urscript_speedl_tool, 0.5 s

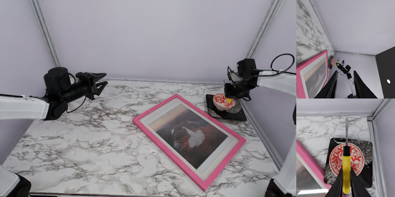R 435 520 653, 5 82 56, 100 -2 -5, 16. L -167 394 574, 64 6 76, -4 -99 12, 37. Camera 640, 3 65 76, 100 -4 0

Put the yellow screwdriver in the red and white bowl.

speedl(in_tool([0.006, 0.014, 0.011, 0.00, 0.01, 0.01]), a=5) # right
rq_move(230) # right
speedl(in_tool([0.000, 0.000, 0.000, 0.00, 0.00, 0.00]), a=5) # left
rq_move(150) # left
